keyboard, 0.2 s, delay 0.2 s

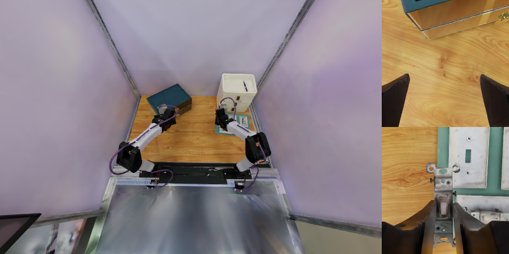R 229 849 556, 9 67 74, 100 -3 -9, 21. L -196 799 512, -26 65 71, 94 1 34, 85. Camera 954, 0 86 50, 100 0 0

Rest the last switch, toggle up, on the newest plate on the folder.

R> d16 f4 w15 e1 x14
